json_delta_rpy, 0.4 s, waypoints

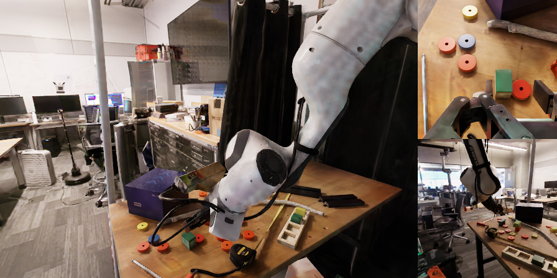R 549 155 99, 71 0 -71, 0 -100 0, 48. Camera 132 481 487, 71 -66 -25, -69 -72 -3

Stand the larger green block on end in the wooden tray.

{"arm": {"position": {"x": 27.1, "y": 0.2, "z": -72.9}, "rotation": {"roll": 0.0, "pitch": 0.0, "yaw": -0.2}}}
